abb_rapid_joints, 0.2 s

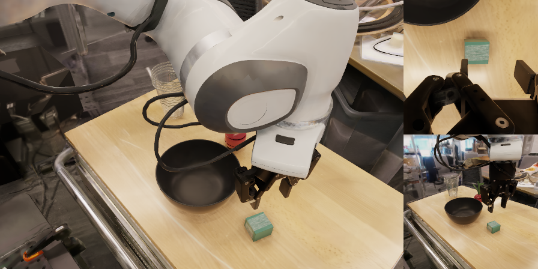R joints -6 2 -16 -128 2 132 85, 500 -198 97, 3 1 -100, 95 -32 2, 58. Camera 211 -345 542, 48 53 -70, 74 -67 0
MoveAbsJ [-6.4,2.2,-15.7,-127.5,1.9,131.7,85.4], vmax, fine, tool0;
g_MoveTo 57.9;

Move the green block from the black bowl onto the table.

MoveAbsJ [-6.3,0.2,-15.7,-128.0,-0.8,128.9,87.8], vmax, fine, tool0;
g_MoveTo 57.7;
